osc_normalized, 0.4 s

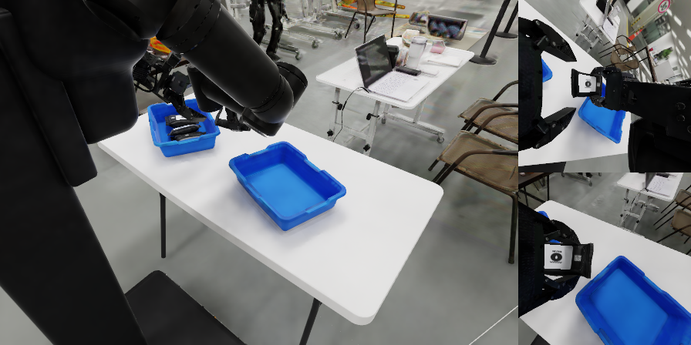R 428 37 174, 39 6 -92, -81 -45 -37, 70. L 377 105 214, 54 -61 -58, -84 -46 -30, 103. Camera -241 -591 697, 60 50 -63, 64 -77 1

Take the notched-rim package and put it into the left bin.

[0.002, -0.009, 0.002, -0.003, 0.000, -0.005, 0.07, 0.000, 0.010, 0.004, 0.002, 0.000, 0.006, -1.00]
